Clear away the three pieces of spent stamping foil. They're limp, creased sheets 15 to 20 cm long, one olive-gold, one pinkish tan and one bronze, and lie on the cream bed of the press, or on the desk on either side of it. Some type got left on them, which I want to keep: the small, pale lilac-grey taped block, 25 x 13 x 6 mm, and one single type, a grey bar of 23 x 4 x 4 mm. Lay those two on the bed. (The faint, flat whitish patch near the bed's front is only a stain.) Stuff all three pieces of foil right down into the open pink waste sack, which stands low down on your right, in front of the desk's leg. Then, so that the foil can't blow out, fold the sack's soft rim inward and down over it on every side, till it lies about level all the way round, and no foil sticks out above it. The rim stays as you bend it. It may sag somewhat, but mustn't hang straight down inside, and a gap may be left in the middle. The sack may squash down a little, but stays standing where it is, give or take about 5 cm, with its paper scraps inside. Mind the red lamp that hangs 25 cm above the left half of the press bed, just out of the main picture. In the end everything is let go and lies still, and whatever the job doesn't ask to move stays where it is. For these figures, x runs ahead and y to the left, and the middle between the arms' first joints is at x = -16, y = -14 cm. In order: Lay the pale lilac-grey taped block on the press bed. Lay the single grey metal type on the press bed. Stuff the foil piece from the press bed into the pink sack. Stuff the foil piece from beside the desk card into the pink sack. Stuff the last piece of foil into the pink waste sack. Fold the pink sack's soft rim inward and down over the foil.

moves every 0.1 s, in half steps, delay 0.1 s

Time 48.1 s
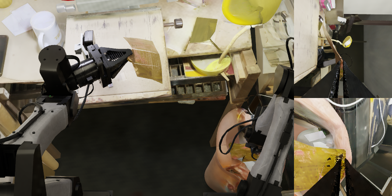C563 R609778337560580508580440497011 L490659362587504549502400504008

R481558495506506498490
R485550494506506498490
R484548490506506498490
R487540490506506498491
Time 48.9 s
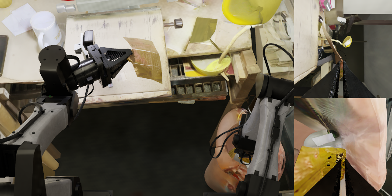C563 R603797339558581510582443495010 L490659362587504549503400503008

R491518486504504507491
R491518486504504507491
R491518486504504507491
R490520482501504507491
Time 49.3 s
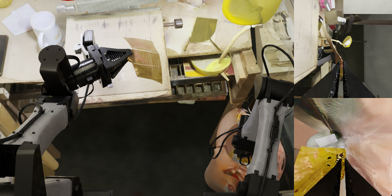C563 R602799340555583511583445494010 L490659362587504549503400503008

R491520479501504507491
R494514479499504506515
R494508477498504504515
R495506478500504503512
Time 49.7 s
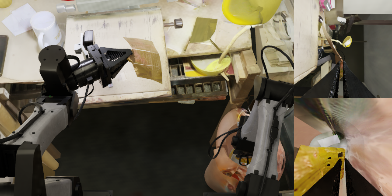C563 R601801340553584512585448494017 L490659362587504549503400503008

R497504477
R497504477
R498504476
R500502482
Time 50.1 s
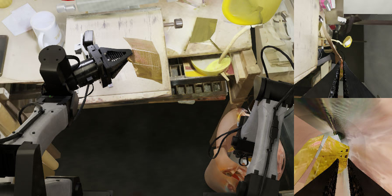C563 R600802340552585512585449493024 L490659362587504549503400504008

R501500489
R501498492
R502498493
R501498494
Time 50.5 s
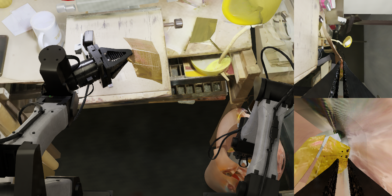C563 R600802339552585512585449492024 L490659362587504549503400504008

hold
hold
hold
hold
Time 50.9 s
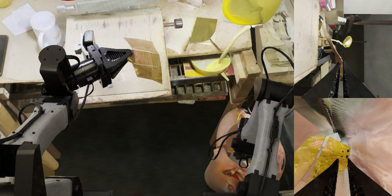C563 R600802338552585512585449492024 L490659362587504549503400504008

hold
hold
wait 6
R503464503499496511500
R504430507501494523500
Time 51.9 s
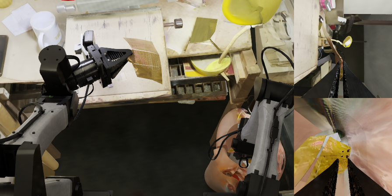C563 R600802338552585511586449492024 L490659362587504549503400504008

R504386515503488536505
R508358538511484542505
R494352531517476546514
R474360506514470548512
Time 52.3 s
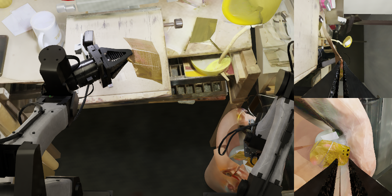C563 R603784337540591514592462490031 L490659362587504549503400504008

R455372480510466551518
R447374473512466552513
R448384478512466550515
R449394482512468547509
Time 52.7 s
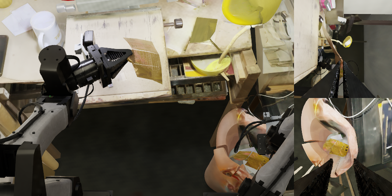C563 R601762334520595524598481495053 L490659362587504549503400504008

R450436486506472536500
R449470485502478527500
R454490488499484521500
R468490495500488516500
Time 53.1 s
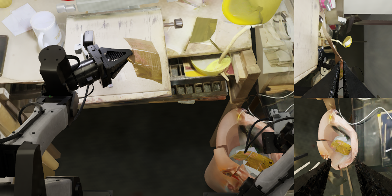C563 R598752332507595529600492502060 L490659362587504549503400504008

R480488504503490510500
R485486507504490507500
R492484509504494505500
R498486510504496502500
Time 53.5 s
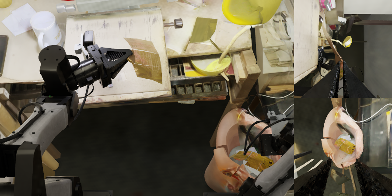C563 R595752330501596528600498506060 L490659362587504549503400504008

R502490509
R504496507
R505498506
R506498508
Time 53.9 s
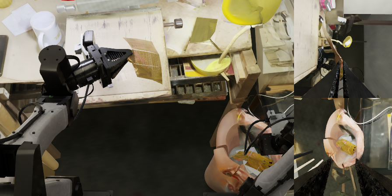C563 R594751331499596529600499507060 L490659362587504549503400504008

R508498506
R505498503
R503500503
hold
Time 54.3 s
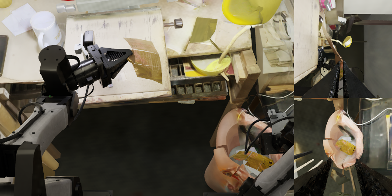C563 R594751331499596529600498507060 L490659362587504549503400504008

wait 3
R487474513510504510500
R472448523521508519500
R451420532530512530500
R433412529530514540500
R415418516528514550500
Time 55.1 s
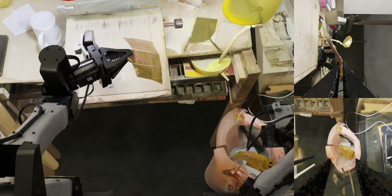C563 R594740338497591542600501505060 L490659362587504549503400504008

R404424509524514555500
R400424507522512559500
R400420510522512559500
R396420512522510562505
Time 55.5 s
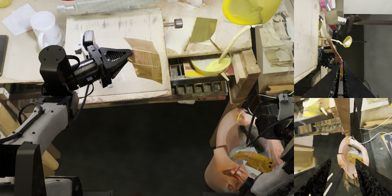C563 R585725342484580557598519501060 L490659362587504549503400504008

R396420512521508563505
R398424514516506564500
R399424515515506565500
R397428519510504566500
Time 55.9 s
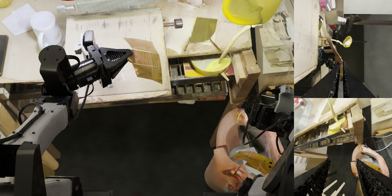C563 R573710347469566569591541502064 L490659362587504549503400504008

R399430525509504568500
R405426536508502566500
R409424541506502565500
R409420541504500561500
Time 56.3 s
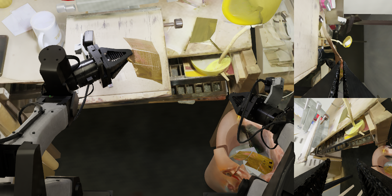C563 R558699351452551571575566503064 L490659362587504549503400504008

R408420539505498560500
R408418533504496559505
R410418529501494558505
R411418521498492558500
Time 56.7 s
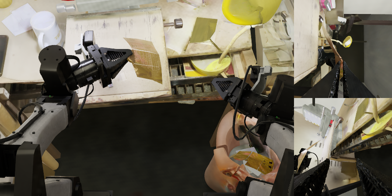C563 R544688356437536569554584504067 L490659362587504549503400504008

R413420514497490557500
R414426503493488555500
R417428496493486555500
R420430488491484552500
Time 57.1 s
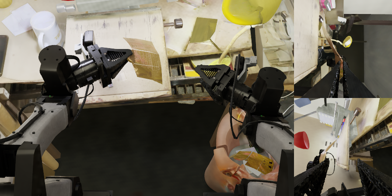C563 R530676358425520563529596504069 L490659362587504549503400504008

R424432482489482550500
R431432479491482549500
R435436478490484547500
R460454486494490533500
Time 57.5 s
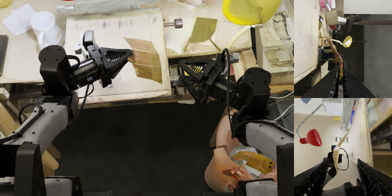C563 R519668355416507554509600500069 L490659362587504549503400504008

R482468491499498521500
R501482502503504513500
R503492503504506507500
R503496503504506505500
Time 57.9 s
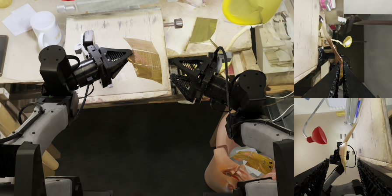C563 R513663353412499548496600496069 L490659362587504549503400504008

R503500503504506505500
R503500503503506503500
R503500503504504502500
R501494502506502501500
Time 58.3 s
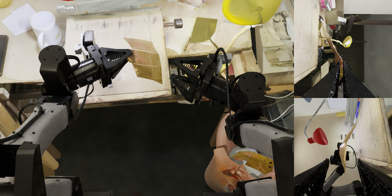C563 R514663353413497550494600495069 L490659362587504549503400504008

R500496500
hold
hold
hold
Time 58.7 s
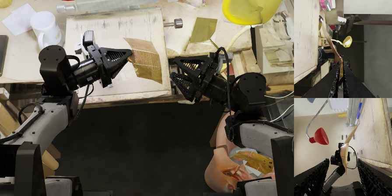C563 R514662353414496550494600498069 L490659362587504549503400504008

hold
R482502510
R465502521
R468498521
R473484530506504501495
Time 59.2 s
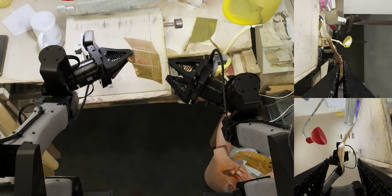C563 R510665353413498549494600494069 L490659362587504549503400504008

R475472533508506501495
R471476534508504501500
R480476529510504500500
R486480527508504501500
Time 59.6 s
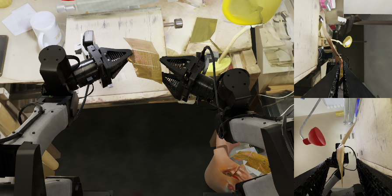C563 R506665356413498549494600493064 L490659362587504549503400504008

R486478524510504500500
R482476522510502500500
R482474522510502500500
R482476522510502500500
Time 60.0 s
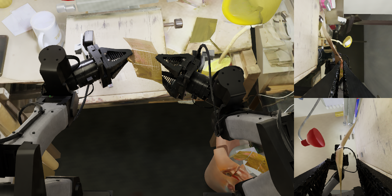C563 R503665358413498550494600493064 L490659362587504549503400504008

R483480524509502498500
R488482520507502499500
R493482516507502499480
R496484514507502499480
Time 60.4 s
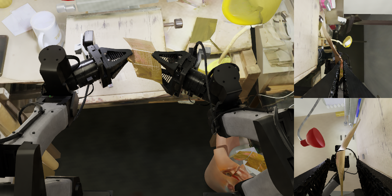C563 R501664359413497550494600494060 L490659362587504549503400504008

R497482513507500499489
R496482511507500499500
R496482511507500499500
R498486510507500499500
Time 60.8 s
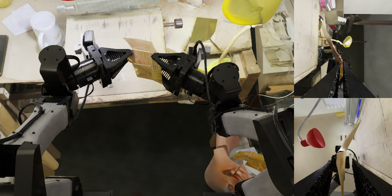C563 R501664360414497550493600495044 L490659362587504549503400504008

R499494506503500497484
R500500503499500498484
R501502502499500498491
R500502500
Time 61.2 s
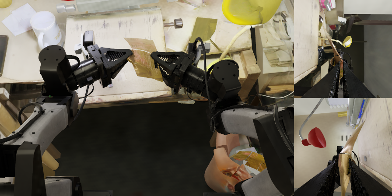C563 R501662361414496550494600498029 L490659362587504549503400504008

hold
hold
R500500500498500501486
R500498500501500502486
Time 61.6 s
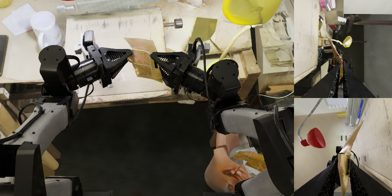C563 R501663361414497550494600497025 L490659362587504549503400504008

R500496500501500502493
hold
hold
hold
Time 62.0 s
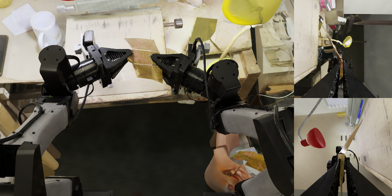C563 R501663361414497550494600497015 L490659362587504549503400504008

R502496499501500502485
R500496500501500502485
R502498499500500500491
R502498499503500500492
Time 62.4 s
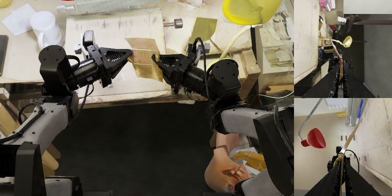C563 R501663361414497550494600496009 L490659362587504549503400503008

R502498499503500500492
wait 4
L500500500499500498520
L500500500499500498520
L500500500500500500515
hold
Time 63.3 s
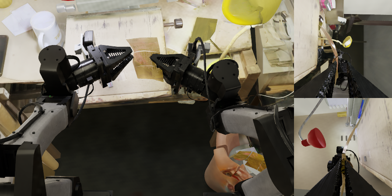C563 R501662361414496550494600497009 L490659362587504549502400504026

hold
hold
L473498486
L448494471
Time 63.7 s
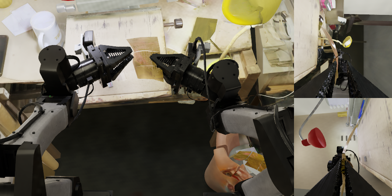C563 R501662361414496550494600498009 L490659362587504549502400505026

R499504498 L449496469
R499510498494500499492 L452502467496504508500
R500512500493500498492 L458512467493508516500
R528520500495502484492 L452514472489506527506
